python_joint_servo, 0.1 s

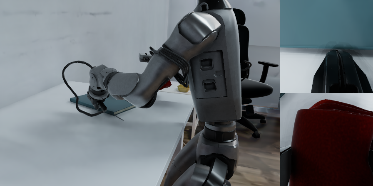R joints -2 -41 -19 -24 7 66 50, 234 -264 50, 52 24 -82, 40 -92 -2, 62. L joints -49 23 -41 16 35 6 -52, 329 -27 15, 31 -53 -79, -77 36 -53, 0. Camera -73 788 334, 29 -92 -28, -95 -31 3
right.servo_j([-0.038, -0.708, -0.336, -0.427, 0.125, 1.157, 0.876])
right.gripper.move(0.062)
left.servo_j([-0.862, 0.396, -0.723, 0.285, 0.605, 0.107, -0.901])
left.gripper.move(0.000)

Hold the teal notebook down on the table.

right.servo_j([-0.139, -0.732, -0.252, -0.360, 0.116, 1.156, 0.870])
right.gripper.move(0.021)
left.servo_j([-0.796, 0.357, -0.773, 0.129, 0.676, 0.238, -0.929])
